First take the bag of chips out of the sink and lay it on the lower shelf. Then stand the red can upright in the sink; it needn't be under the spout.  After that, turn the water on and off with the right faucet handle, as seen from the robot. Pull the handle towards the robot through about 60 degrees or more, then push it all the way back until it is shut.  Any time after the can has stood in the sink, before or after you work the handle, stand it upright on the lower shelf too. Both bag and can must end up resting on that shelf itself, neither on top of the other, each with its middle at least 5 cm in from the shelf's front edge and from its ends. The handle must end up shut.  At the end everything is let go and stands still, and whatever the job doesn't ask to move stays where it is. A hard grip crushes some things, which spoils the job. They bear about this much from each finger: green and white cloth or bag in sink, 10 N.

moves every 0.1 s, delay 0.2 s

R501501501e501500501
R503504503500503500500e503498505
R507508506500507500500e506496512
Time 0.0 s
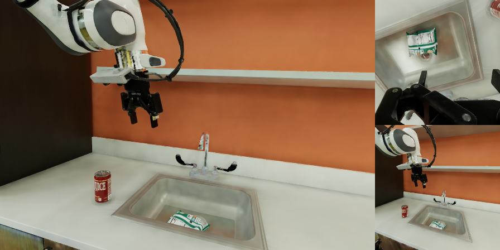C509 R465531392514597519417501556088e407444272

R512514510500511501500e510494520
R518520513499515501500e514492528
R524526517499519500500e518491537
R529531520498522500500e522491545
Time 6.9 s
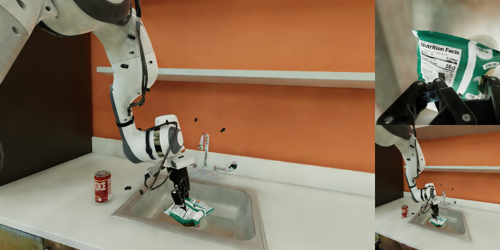C509 R501605408526596495526498596046e442460342

R489474491498498504500
R489488492498498504500
R490495493498499503500
R491496495499499503500
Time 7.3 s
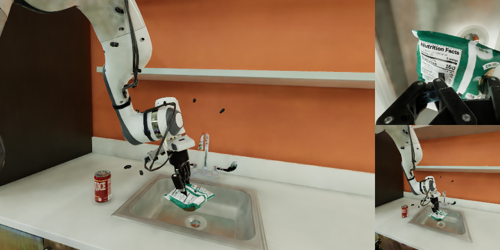C509 R501593407526596495526498597046e439454334

R492495496499499503500
R494494497
R496493498
R498495498
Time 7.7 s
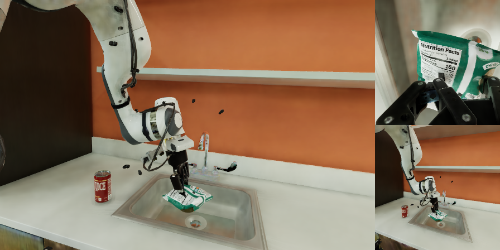C509 R499593406524597494525500597046e439453333

R499498499
hold
hold
hold
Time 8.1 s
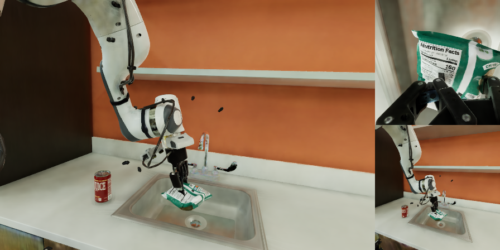C509 R498591406523597494525500597046e438452332

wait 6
R496483504501496499500
R491466506501491498500
R484444508502485496500
R479428506502482495500
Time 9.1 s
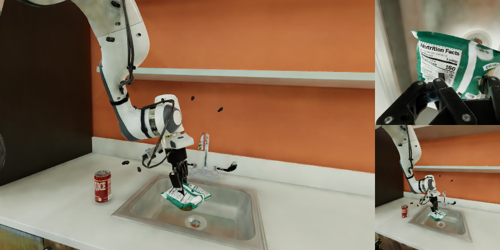C509 R498590406524597494523500597046e437452331

R475420503502480494500
R472418500501480494500
R471420499501479494500
R471423500501479494500
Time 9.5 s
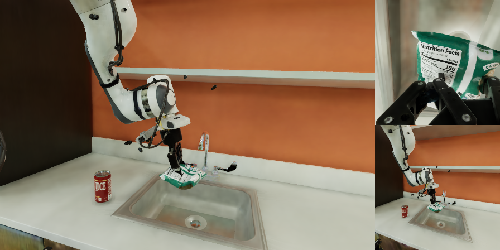C509 R493572411527596502506496600046e431446321

R471425500502479494500
R470427501502480494500
R470427502502480495500
R470427503502480495500
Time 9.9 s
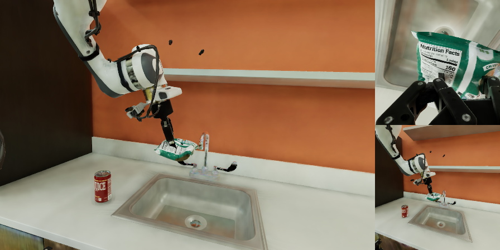C509 R486548414532594510485495599046e423442306

R471427504501480495500
R472426506501480495500
R473425508502480495500
R474425510502480496500
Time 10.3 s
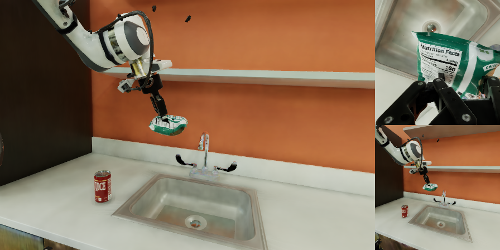C509 R477527416534592519464494593046e417440293

R474426510502480496500
R475426511501480495500
R475426512501480495500
R475426512501480495500
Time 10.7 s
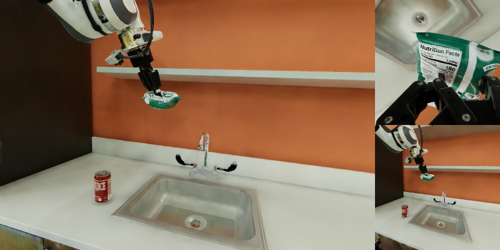C509 R468505418534590529445494584046e415441284

R476426513501480496500
R476425513501480496500
R477425515501480495500
R478426517502480495500
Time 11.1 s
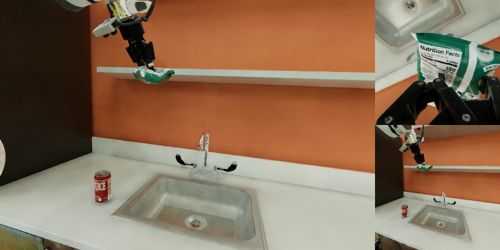C509 R460483421532587537429496570046e415442280

R481432526502480495500
R484438535501479496500
R491454545500483497500
R497467552500488498500
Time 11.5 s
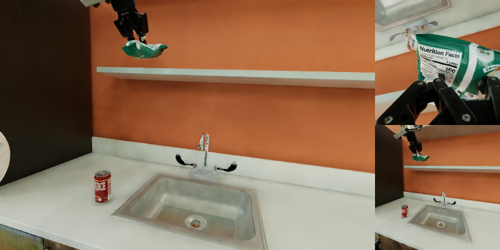C509 R451461424527584547415498553046e416442281

R502480557500491499500
R504488560499493499500
R506492560500494500500
R507494560500494499500
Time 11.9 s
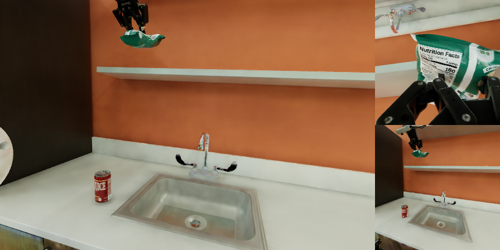C509 R448452436522583551409499541046e418441291

R508494560500495499500
R507494560501495499500
R507494560501495499500
R507494560501495499500
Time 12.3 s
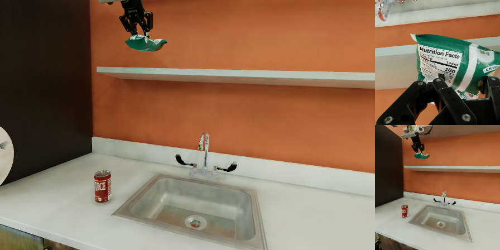C509 R449452450519583552406500535046e420441305

R507498559501494499500
R507503558501494499500
R508511550499496499500
R509516541497498499500
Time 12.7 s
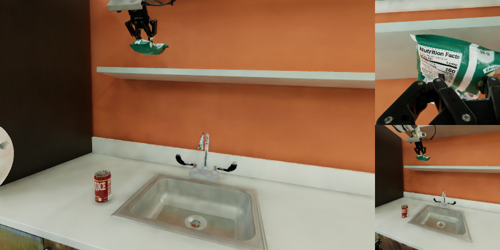C509 R449452465515583554404499528046e421444320

R509517533496499499500
R508515525496500500500
R507513518497500500500
R507510513
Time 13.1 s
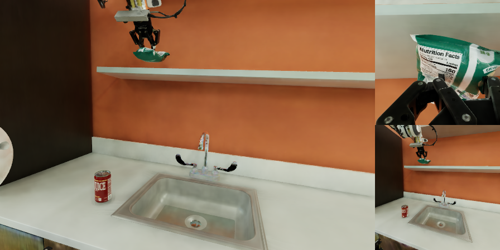C509 R450458475513584552403499525046e422449331

R506508510498500499500
R505507508
R505507508498501499500
R505506507
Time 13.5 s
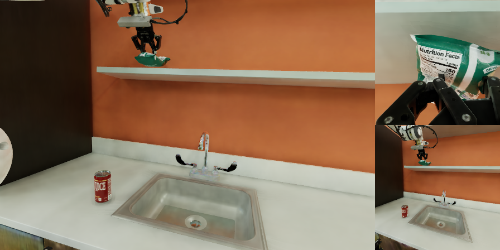C509 R450463478512586550403499525046e423452336

R505506507
R505506506
R505504505500501499540
R505502505500501499540
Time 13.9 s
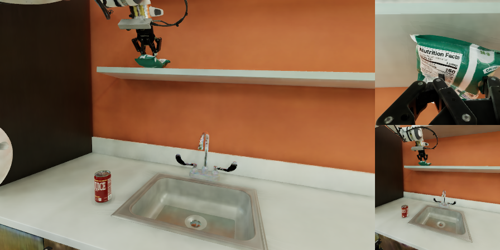C509 R450465479512587548403499525046e423452337

R505501505500501499539
R505500504500501499530
R505500504500501499520
R504500504500501499511
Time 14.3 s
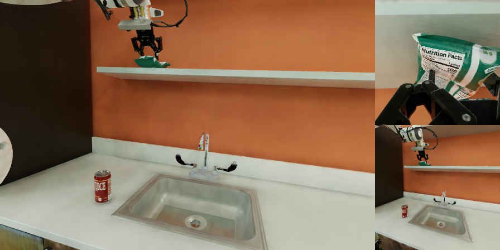C509 R450465479512587548403500525073e423452337

R504500504
R503500504
R502500503
hold
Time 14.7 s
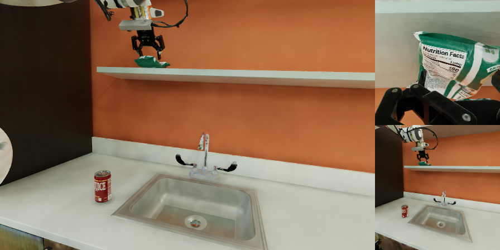C509 R451465480512587548403500525088e424453338

hold
hold
hold
hold
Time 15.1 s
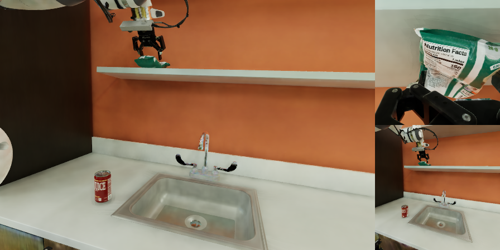C509 R452465481513587548403500525088e424454339

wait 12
R497490489
R494479480
R490477467
R487479458
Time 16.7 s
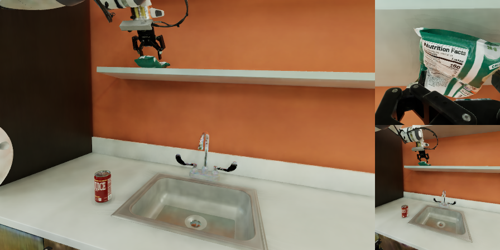C509 R452465480513587548403501525088e423453338

R485489451
R484498447
R483506446
R482509447
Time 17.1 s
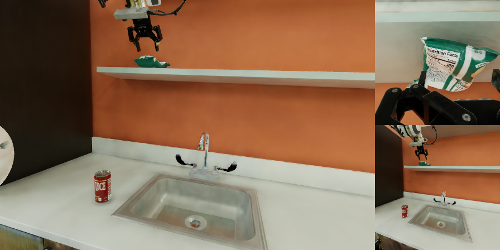C509 R449458470514587548403501525088e422449330

R481516449
R480520450
R480528454501499501500
R481532457499498501500
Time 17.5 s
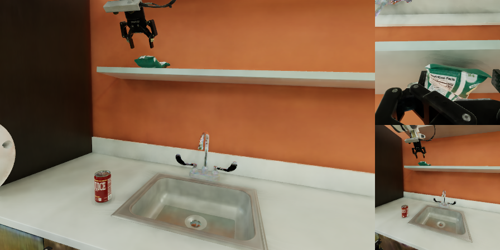C509 R445459457513588546403501526088e420443315

R483538462498497501500
R484540467498497500500
R486543473498497500500
R486544476498497500500
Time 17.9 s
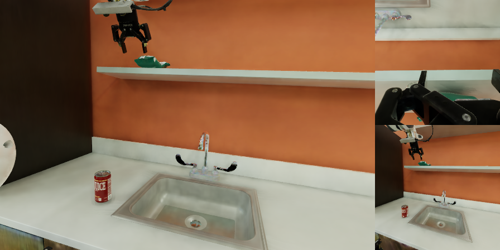C509 R441468445511589543403500524088e419441301

R487544479498497500500
R488543480498497500500
R488542481498497500500
R489542481499496500500
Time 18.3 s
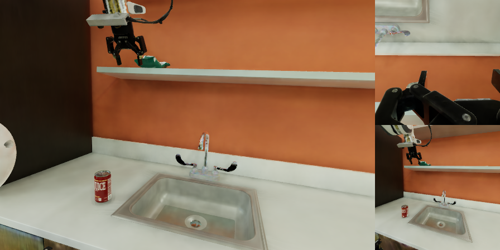C509 R438481438510592539403501522088e419440295

R489541481499496500500
R489541481499496500500
R489541481498496500500
R489541482498495500500
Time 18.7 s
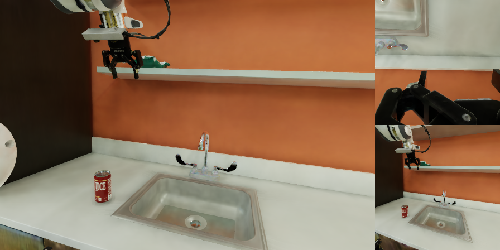C509 R436495433508594534402501521088e419441291

R489541482498495500500
R489540483499495500500
R489540483499496501500
R489540482499496501500
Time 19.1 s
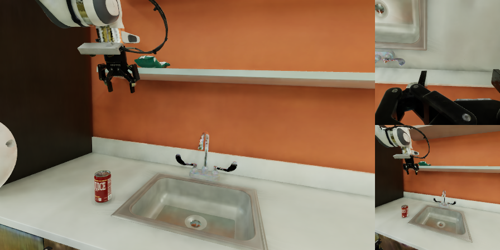C509 R434508428507595529402502518088e419441289

R489540482499496501500
R489539483499495501500
R489539483498495501500
R490539483498496501500
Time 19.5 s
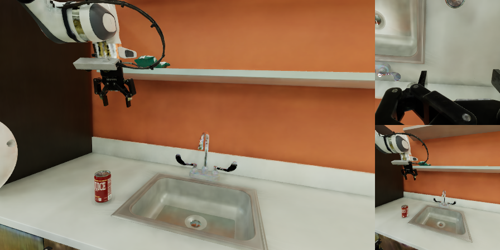C509 R431521423506597525401502516088e419441288

R490539484499496502500
R490540485499496502500
R490541485498496502500
R490542486498496502500
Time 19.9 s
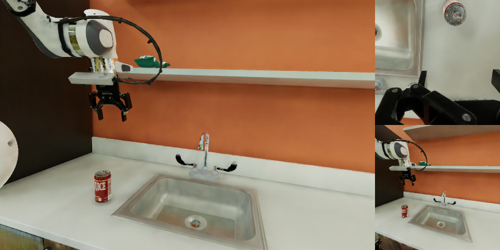C509 R429534417505598520401502513088e419441288

R490542488498496502500
R490542489498497502500
R493529494499497502500
R493527495500498502500
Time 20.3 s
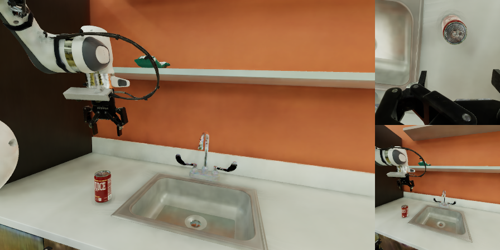C509 R426547411504599515401502510088e419441290

R494524496500498502500
R494524495500498503500
R495518497501498503500
R495515499501498503500
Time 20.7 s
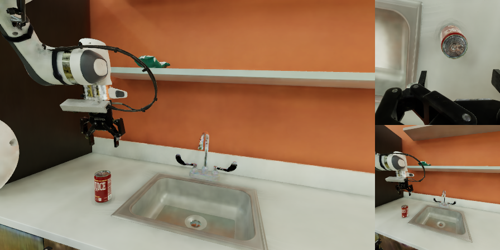C509 R425556408504599512400503508088e419440292

R495513500501498502500
R495512500
R495512501
R496511501501499502500
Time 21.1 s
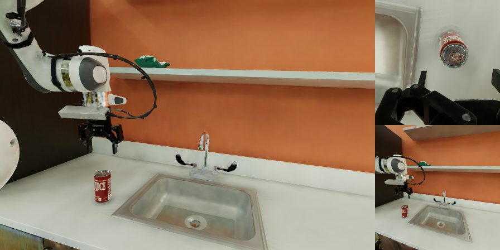C509 R424560406503599510400502507088e419440294

R496510501
R496509501
R496509502502499503500
R496506502502499502500
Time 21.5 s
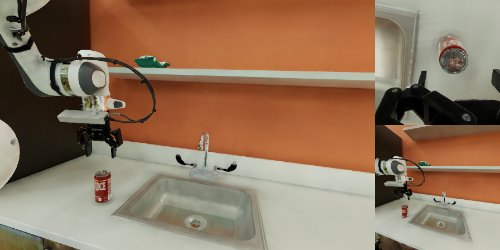C509 R424564405503600509400502506088e419440296

R497503503502499502500
R497501504502500502500
R498500504502500502500
R498500504502500502500
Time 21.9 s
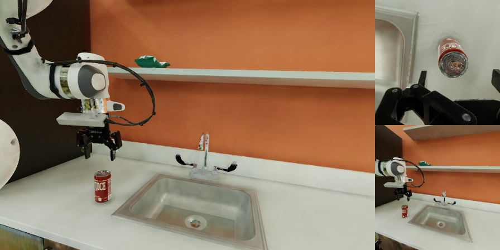C509 R423565404503600508400502506088e419440297

R498500504502500502500
R498501504
R499501502
hold
hold
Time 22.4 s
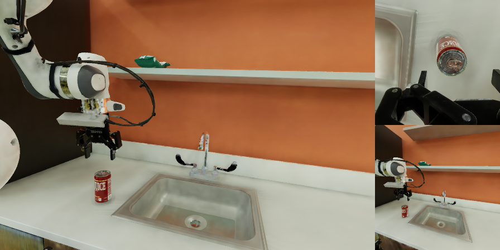C509 R423565405501600510400501506088e419440297

hold
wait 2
R501514501
R502527502
R502541503
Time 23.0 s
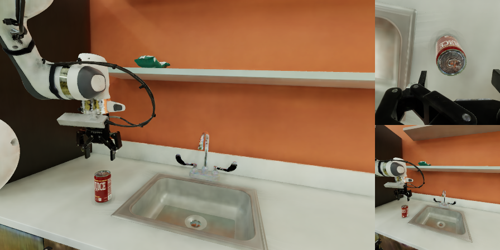C509 R423566405501599510400500506088e419441298

R503548503
R502549504
R502547505
R501535505
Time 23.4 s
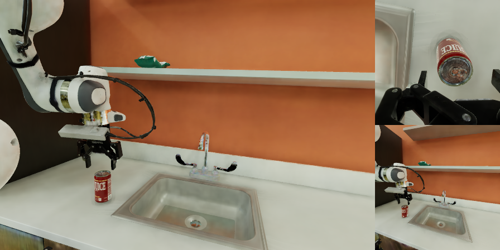C509 R423576406501599511400500506088e419441305

R500524505
R500512505
R499505505
R499501505
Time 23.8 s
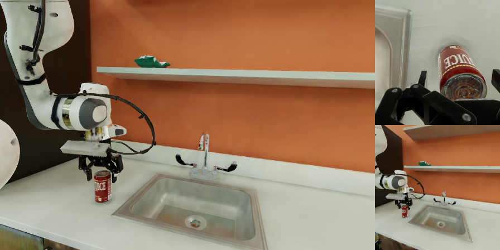C509 R424587406501599510400500506088e419443315

R499499505
R499499505
R499499505
R499499505500499500460
R499499505500499500460
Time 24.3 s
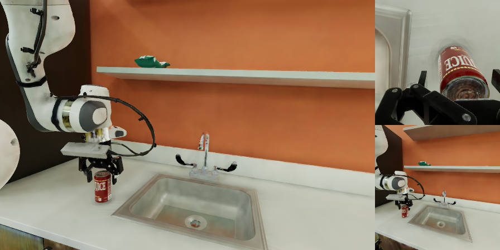C509 R424588406501599510400500506088e419443316

R499500503500500500460
R499501502500500500460
R499501500499500500460
R499501500499500500460
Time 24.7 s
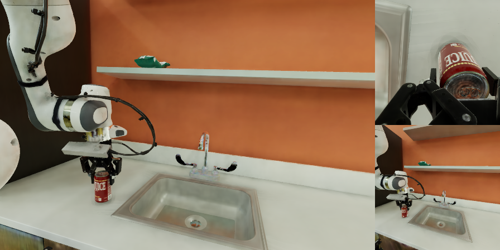C509 R424588407501599511400500505062e419443317

R499501499499500500460
R499501499499500500460
hold
hold
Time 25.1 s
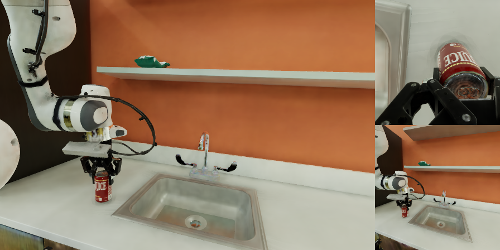C509 R424588408501599511400500505058e419443317

hold
R499501498
R499488498
R499476498
R499463499
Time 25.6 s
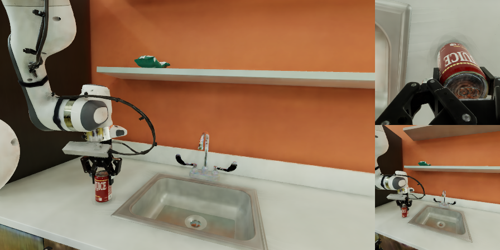C509 R424588408501599510400500505058e419443317

R500452500
R501457501503501500490
R501467499503501500490
R502479498503501500490
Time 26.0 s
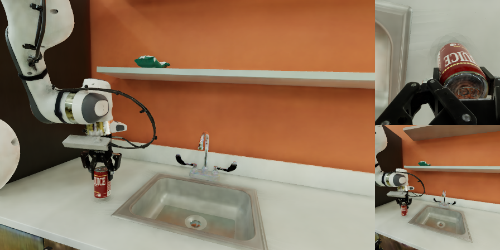C509 R423582408500600508400500505058e419443313

R502487497
R502490497
R502491497
R502491497
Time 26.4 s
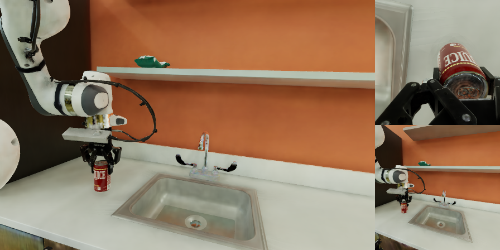C509 R423578408500600509400500505058e419442309

R502493497
R502495497
R503498497
R503500499
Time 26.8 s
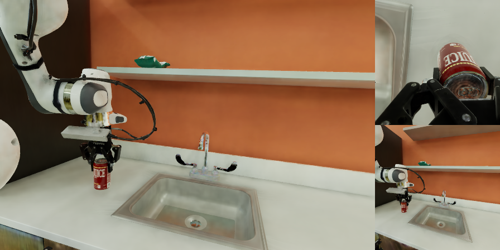C509 R423576408500599510400499505058e419441307

R502501500
R502502501
R501502502
R501502502
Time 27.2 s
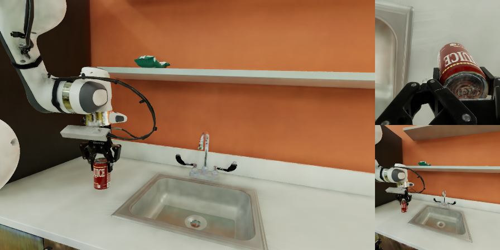C509 R423575407500599511400499506058e419441305

R500502502
R500502502
R500502502
R500501502
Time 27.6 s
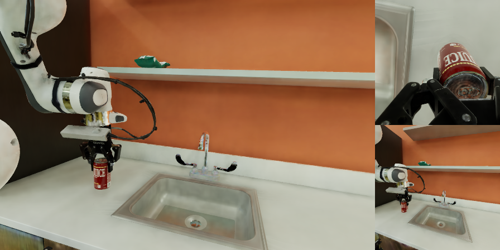C509 R423575407500599510400500506058e419441305

R500501502
R500501502
R500500502
R500500503
R500499503
R500499503
R500500502
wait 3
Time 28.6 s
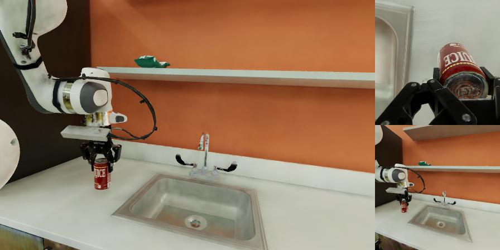C509 R424575407500599510400500506058e419441306

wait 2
R513501505500501500490
R526503510500503500490
R538504514500505500490
R545506516500505500490
R547508517500504500490
R547509517500504500490
R545509516500504500490
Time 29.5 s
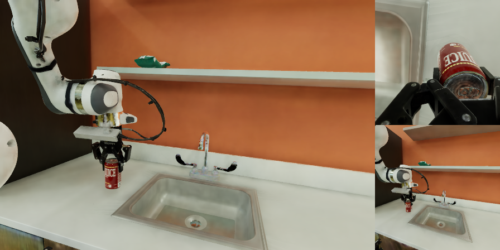C509 R434576410501599510401500512058e420442310

R544509516500504501490
R544509515500504501490
R544510514500504502490
R545511512500504502490
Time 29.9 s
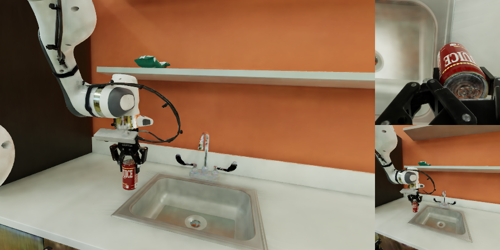C509 R448578414503599510402502518058e423444317

R545511511500504502490
R545511510501504501490
R544511509501504501490
R544512508501504501490
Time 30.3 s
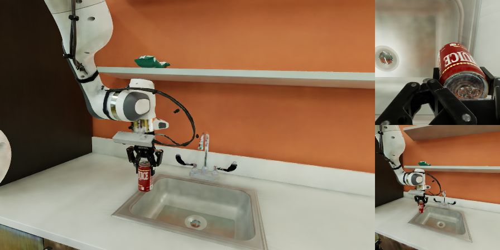C509 R462581417504599510403501524058e426446323

R544512507501504502490
R545513506501505501490
R546513505501505501490
R546514504500504501490
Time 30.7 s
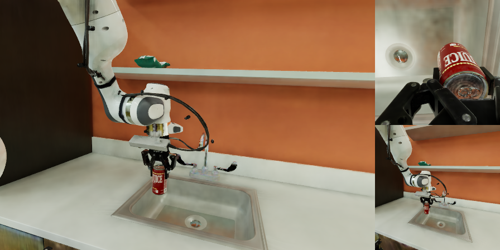C509 R476584418504599509405501530058e429449329

R546514503501504501490
R545514503501504501490
R545514502501504502490
R545514502501504502490
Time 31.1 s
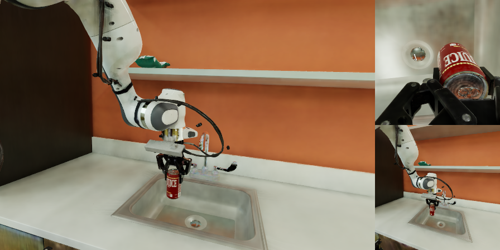C509 R490588418505599509407502536058e434453335

R545514502501504502490
R544514502500504502490
R543514503500504502490
R543514503500504502490
